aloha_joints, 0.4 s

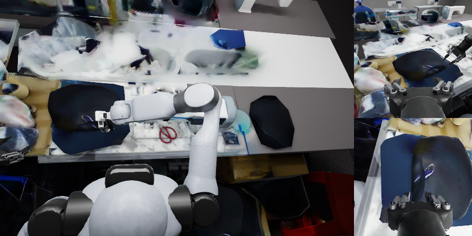R joints -133 -84 85 99 84 -33 -6, 431 155 84, 21 38 -90, 96 10 27, 42. L joints 133 -53 -110 -123 -52 35 50, 293 441 248, 74 -33 -58, -38 -92 4, 90. Camera 0 -11 1137, 40 -19 -90, -8 -98 18
[2.319, -0.918, -1.923, -2.153, -0.913, 0.608, 0.881, 1.00, -2.321, -1.467, 1.487, 1.720, 1.459, -0.576, -0.104, 0.46]

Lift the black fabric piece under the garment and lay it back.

[2.319, -0.918, -1.923, -2.153, -0.913, 0.608, 0.881, 1.00, -2.321, -1.468, 1.486, 1.723, 1.458, -0.579, -0.109, 0.48]
